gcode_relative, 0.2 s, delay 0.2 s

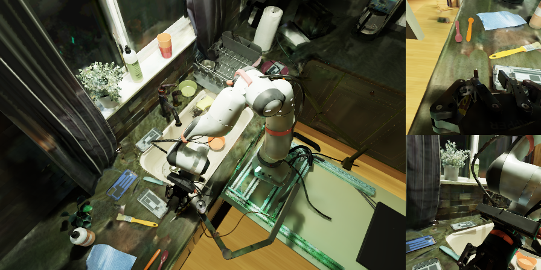R 524 -222 56, 82 11 -57, 14 -99 1, 45. Camera 652 64 1182, -41 -32 -85, -62 79 0

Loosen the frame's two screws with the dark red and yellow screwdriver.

G91 G1 X-3.3 Y7.1 Z-1.0 A0.6 B-1.8 C-3.6 S46.1
